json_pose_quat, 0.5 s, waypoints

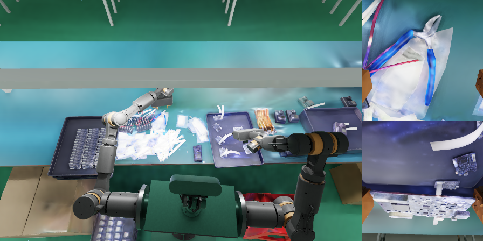R 465 -293 142, 53 13 -84, -22 97 1, 59. L 638 203 109, 14 3 -99, 21 -98 0, 59. Camera -92 40 1170, 51 2 -86, 6 -100 1
{"right": {"position": [0.465, -0.293, 0.142], "rotation": [0.284, -0.107, 0.952, 0.036], "gripper": 0.059}, "left": {"position": [0.638, 0.203, 0.109], "rotation": [0.006, -0.992, -0.104, -0.069], "gripper": 0.059}}

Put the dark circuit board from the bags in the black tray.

{"right": {"position": [0.465, -0.353, 0.039], "rotation": [0.280, -0.028, 0.960, 0.015], "gripper": 0.046}, "left": {"gripper": 0.058}}
